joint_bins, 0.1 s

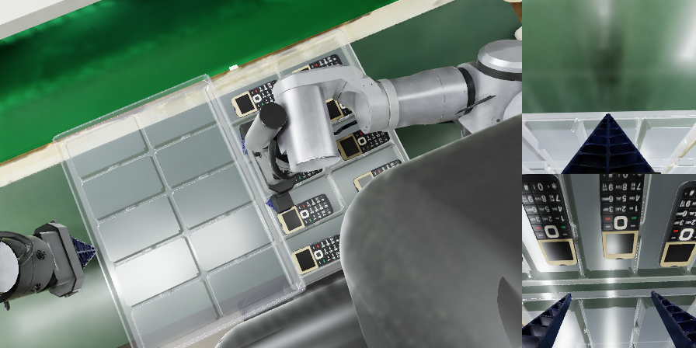R joints -52 -27 64 -103 -50 79 77, 261 35 69, -1 18 -98, -100 -2 0, 103. L joints -54 93 -91 -101 109 35 -9, 253 374 76, 1 -19 -98, 100 2 0, 0. Camera 145 78 899, 14 -6 -99, -39 -92 0

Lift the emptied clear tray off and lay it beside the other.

126 136 130 137 130 126 128 255 133 126 130 139 138 130 143 0
